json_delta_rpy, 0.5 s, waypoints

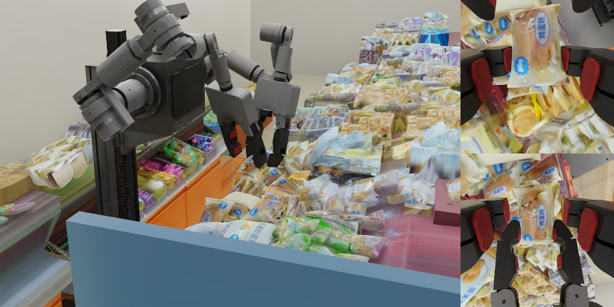R 303 25 214, 14 36 -92, -88 46 5, 106. L 337 93 182, -12 -26 -96, -84 54 -4, 76. Camera 853 -1681 880, -32 88 -34, 94 34 0

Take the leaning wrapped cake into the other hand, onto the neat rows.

{"right": {"position": {"x": 5.8, "y": 13.8, "z": -45.4}, "rotation": {"roll": 0.7, "pitch": -1.7, "yaw": 0.1}, "grip": 0.99}, "left": {"grip": 0.71}}
